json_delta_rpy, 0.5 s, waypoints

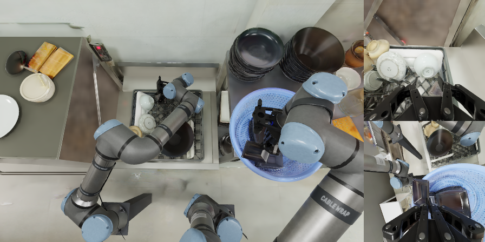R 337 -372 615, -24 4 -97, 94 -23 -25, 5. L 723 102 134, -6 67 -74, 100 8 -1, 60. Camera 229 -89 1268, 29 1 -96, 2 -100 -1

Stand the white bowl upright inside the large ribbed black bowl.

{"right": {"position": {"x": -6.5, "y": -96.5, "z": -60.6}, "rotation": {"roll": 1.0, "pitch": 18.2, "yaw": 12.0}, "grip": 0.00}, "left": {"position": {"x": 2.1, "y": 1.5, "z": -0.1}, "rotation": {"roll": 0.4, "pitch": -0.3, "yaw": -0.2}}}
